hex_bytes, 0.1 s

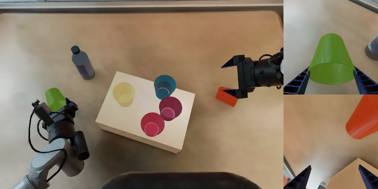R 326 702 353, -32 88 35, 9 40 -91, 88. L -339 769 268, -41 46 79, 81 -20 54, 78. Camera 850, 0 93 38, 100 0 0

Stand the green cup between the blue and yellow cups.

9368AE7E98037EE961257800800800800800800A3D
